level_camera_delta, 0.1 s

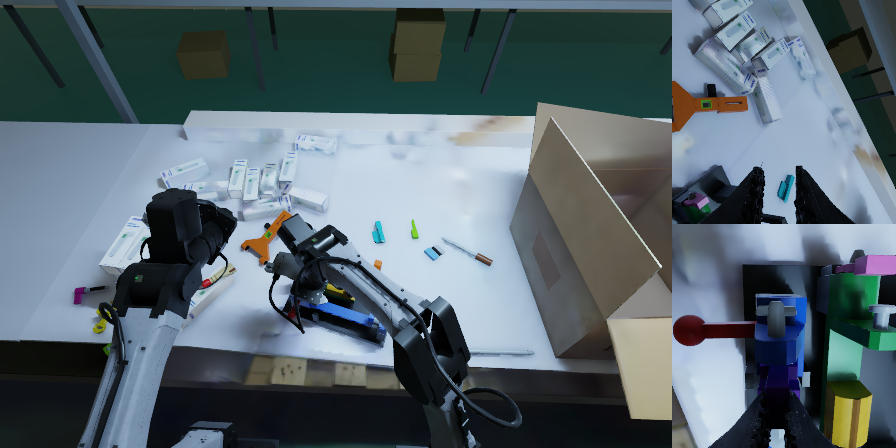R -69 736 386, -17 97 16, 34 -10 94, 9. L -220 511 428, 4 48 88, 55 -74 39, 18. Camera 872, -1 78 62, 100 1 0

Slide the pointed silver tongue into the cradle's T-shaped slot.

R500500500501500501491 L500500500500500500499
